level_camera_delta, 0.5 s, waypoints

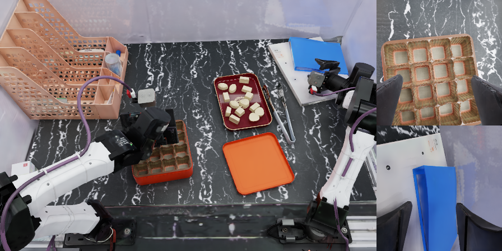R 434 872 788, -64 18 75, 23 -89 40, 60. L -120 783 479, 4 57 82, 99 -11 3, 92. Camera 929, -2 85 53, 100 3 0

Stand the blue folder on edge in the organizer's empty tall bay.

R494495505502497500499
